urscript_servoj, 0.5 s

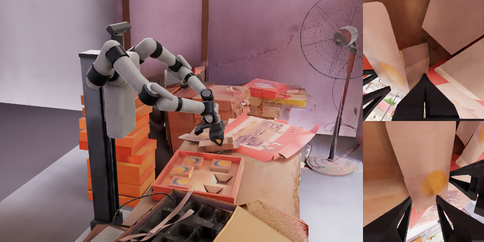R joints -51 9 -64 -66 -68 -40 -32, 482 99 62, 16 42 -89, -17 90 40, 47. L joints -34 58 -55 -99 -69 -25 -27, 457 178 27, 38 -29 -88, -18 91 -38, 0. Camera 906 -1661 824, -32 88 -34, 94 34 0
servoj([-0.8908, 0.1584, -1.1177, -1.1439, -1.1893, -0.6965, -0.5498]) # right
rq_move(122) # right
servoj([-0.5943, 1.0097, -0.9577, -1.7298, -1.2060, -0.4418, -0.4654]) # left
rq_move(255) # left

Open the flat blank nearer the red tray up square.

servoj([-0.8935, 0.1364, -1.1241, -1.1495, -1.1714, -0.6933, -0.5839]) # right
rq_move(121) # right
servoj([-0.5962, 1.0202, -0.9568, -1.7300, -1.2042, -0.4457, -0.4617]) # left
